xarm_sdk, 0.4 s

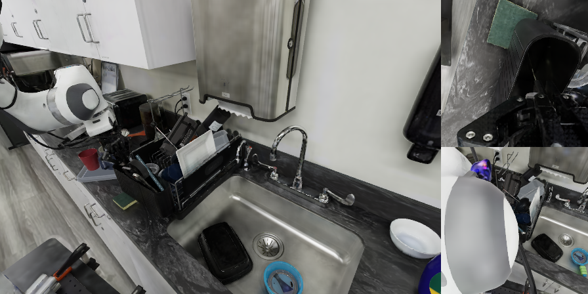R 439 145 167, 14 -12 -98, 97 19 11, 8. Camera 77 -478 605, 73 46 -51, 51 -86 -4
arm.set_servo_cartesian([439.5, 145.1, 167.2, 173.4, 8.3, 100.2])
arm.set_gripper_position(81)

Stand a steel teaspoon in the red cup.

arm.set_servo_cartesian([443.6, 133.6, 134.0, 173.3, 7.9, 99.6])
arm.set_gripper_position(85)
